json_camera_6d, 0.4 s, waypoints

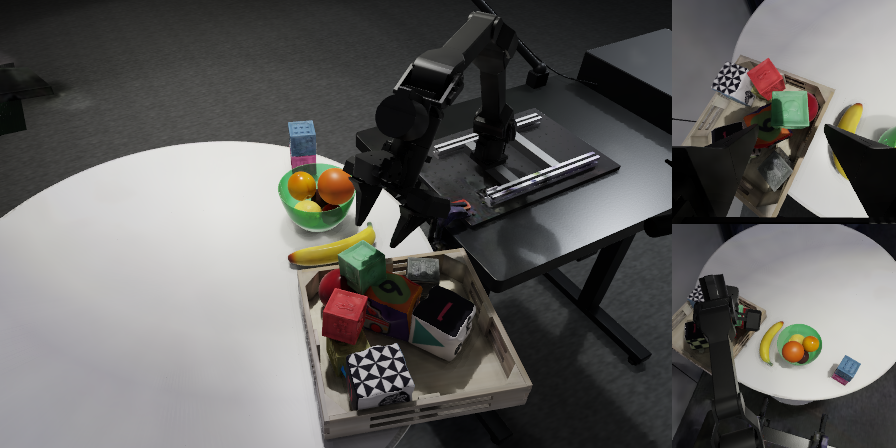R 65 9 857, -35 91 23, -61 -40 68, 77. Camera 741, 0 -74 -67
{"arm": {"position": [0.065, 0.009, 0.857], "rotation": [-0.711, -0.095, -0.697, -0.612, -0.404, 0.680], "gripper": 0.077}}

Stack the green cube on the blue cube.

{"arm": {"position": [0.047, 0.060, 0.870], "rotation": [-0.716, -0.082, -0.693, -0.611, -0.406, 0.680], "gripper": 0.076}}
